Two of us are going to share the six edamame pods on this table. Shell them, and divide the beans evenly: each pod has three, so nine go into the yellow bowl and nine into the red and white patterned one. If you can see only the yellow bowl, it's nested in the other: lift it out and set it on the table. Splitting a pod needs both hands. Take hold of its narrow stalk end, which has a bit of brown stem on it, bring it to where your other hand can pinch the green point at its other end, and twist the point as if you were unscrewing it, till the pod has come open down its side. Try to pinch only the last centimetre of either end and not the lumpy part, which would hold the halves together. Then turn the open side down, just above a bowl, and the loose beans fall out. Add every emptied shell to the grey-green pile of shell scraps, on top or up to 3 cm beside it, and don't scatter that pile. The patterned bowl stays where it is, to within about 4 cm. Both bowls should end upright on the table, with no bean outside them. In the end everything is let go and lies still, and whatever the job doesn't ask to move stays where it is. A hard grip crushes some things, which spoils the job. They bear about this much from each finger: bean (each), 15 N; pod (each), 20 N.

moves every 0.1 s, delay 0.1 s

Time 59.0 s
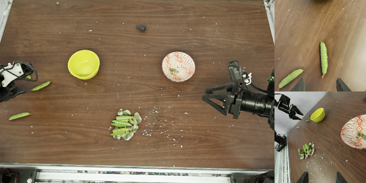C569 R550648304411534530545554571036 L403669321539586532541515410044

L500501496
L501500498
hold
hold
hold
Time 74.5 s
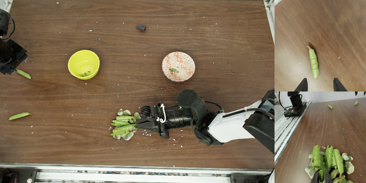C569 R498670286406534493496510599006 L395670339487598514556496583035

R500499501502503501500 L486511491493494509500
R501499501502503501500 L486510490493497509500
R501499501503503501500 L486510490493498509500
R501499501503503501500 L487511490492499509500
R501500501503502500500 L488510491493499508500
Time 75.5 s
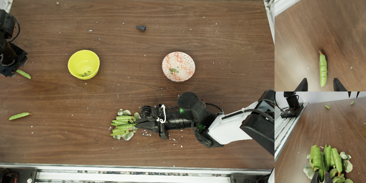C569 R499671286406534496500509600006 L391673337478597507551505586035

hold
hold
hold
hold
hold
hold
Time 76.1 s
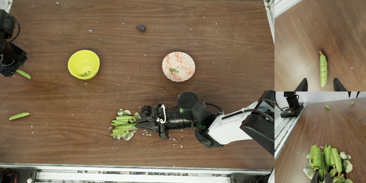C569 R499671286406534496499508600006 L391673337478597507551505586035

hold
hold
R500499499499500500531 L494501505500499500495
R500499499499500500531 L487504510500498500495
R501498500500500500521 L483512513498498500495
R502498500 L480523513494498500495
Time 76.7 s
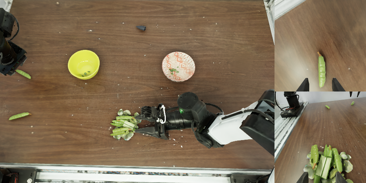C569 R499671286406534496499508600036 L389671339478597509550503587031

R507492501500502501500 L486530506492500500495
R512486502500503502500 L493530501491502500495
R515479503501504503500 L498521498494503500495
R514475506501504504500 L499513500496502499500
R509482507500504503500 L500509501
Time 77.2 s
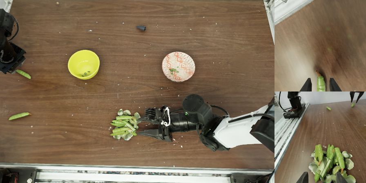C569 R502666284405531497499506600036 L386679340478597501550510586022

R506492507499503502500 L500508501
R504501505497502500500 L500509500
R504504504497502499500 L500509499
R503503505497502499500 L500509499
R503502505497502499500 L500508498
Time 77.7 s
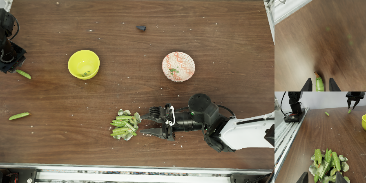C569 R503663285405530499500505600036 L386680341478598501550511586022

R502502505497502499500 L500504499
R502502503
R501502501
R500502500
hold
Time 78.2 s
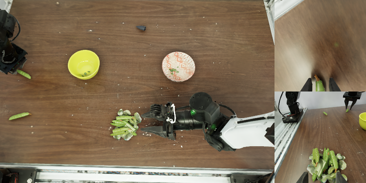C569 R504663286405530500502507600036 L386681341479598500550511586022

hold
hold
hold
hold
L499500500500500501495
L500500500500500501495
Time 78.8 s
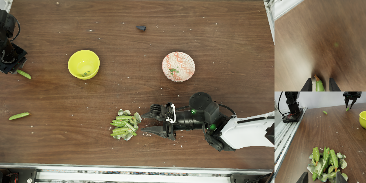C569 R504664286405531500503507600036 L386681341479598500551511586021

L500500500500500501495
L499500500500500501495
L499500500500500501495
L499500500500500500495
L500500500500500500495
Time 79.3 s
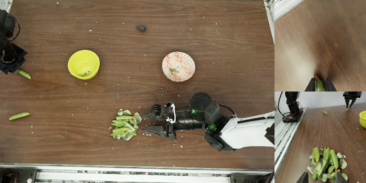C569 R504664286405531500503507600036 L386681341479598500551511586012

L500500500500500501495
hold
hold
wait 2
R497495503498501500500 L500489500503500500500
R496490507496503499500 L502478500506500500500
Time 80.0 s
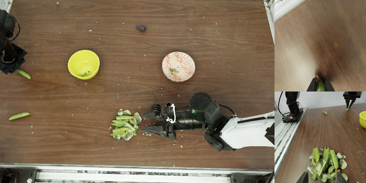C569 R503663286405530500502507600036 L386681341478598500550511586010

R487486522492506499500 L514462497508499497500
R480481535489509498500 L527445494511498494500
R471479551487512498500 L549439492510495489500
R468484560484514497500 L568442491508494484500
R467497563480515494500 L581456491501490480500
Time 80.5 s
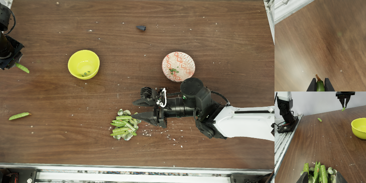C569 R493653299404527504508515599036 L395665341483598510550500587010

R468508564477516492500 L586466493497487479500
R467512563476516492500 L587474492492484479500
R466510563477516493500 L588485490487482480500
R466511559477515494500 L583502489481479483500
R467513554477514494500 L577511488478477485500
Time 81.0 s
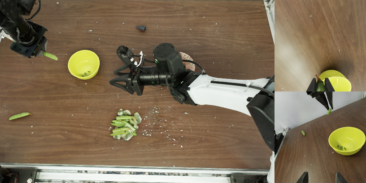C569 R477652324406531511522535591036 L428654343503600507539493592010

R472516543479512494500 L558520489477475489500
R475518533481511495500 L542525489477474492500
R484516521485509496500 L523523490481477495500
R488513514489507497500 L513518493485480497500
R495508508493506497500 L508508492490486498500
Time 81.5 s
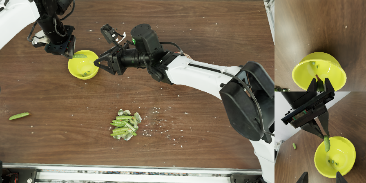C569 R467655336407536513531551581036 L443664345509599489516510598010

R498503506496505498500 L506500493494491498500
R500502504498504498500 L505497491495494497500
R500501504499503499500 L504497491495496497500
R500500504500503499500 L504498492496497497500
R500499504500503500500 L505498492496497497500
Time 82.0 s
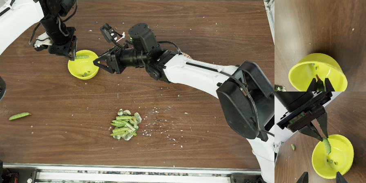C569 R466656337408537513533553578036 L443665344510599487510512599010

R500500504 L504498494497498498500
R499500502 L502498495497498498500
L501499497
hold
hold
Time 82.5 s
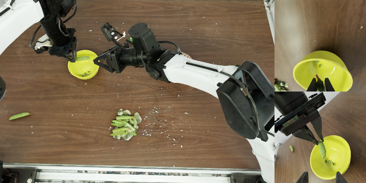C569 R467656338409538515535553577036 L444664342512598483508516598010

hold
hold
hold
hold
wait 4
R496500501493502501495
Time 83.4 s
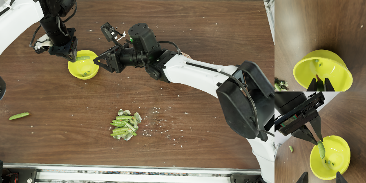C569 R467656338409538515535553577036 L444664343513598484508515598010

R493501503487505503495
R487504505474509505495
R484508505464512507495
R483509504454515508495
R485508502446517509495
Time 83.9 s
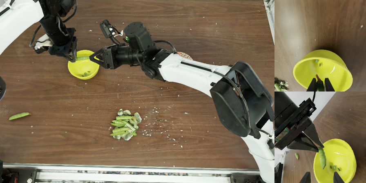C569 R461657341407535515537573557027 L444664343513598484508515598010

R489505500447517508495
R492501500450516508495
R495500500460513506495
R497500500468510505500
R499501500479507503500
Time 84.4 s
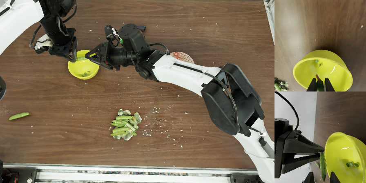C569 R458658341407533514534594505020 L444664343512598484508516598010

R500501499487504501500
R500500499493502501500
R500500499497501500500
hold
hold
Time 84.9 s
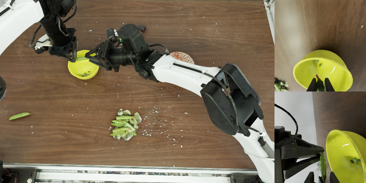C569 R458658341407533514532594494020 L444664343512598484508516598010

hold
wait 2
R500502500499500500495
R499504499499500499495
R499504500499500499495
R499504500499500499495
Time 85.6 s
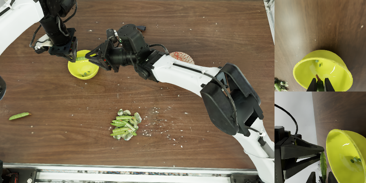C569 R457658341407533514532594493015 L444664343512598484508516598010

R499504500499500499495
R499503500499500500495
hold
hold
hold
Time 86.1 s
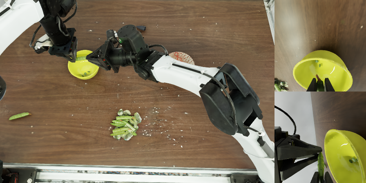C569 R457660341407533514533594492006 L444664343512598484508515598010

hold
R499499500510496499500
R499499500520493498500
R499498499537487495500
R499497499551482494500
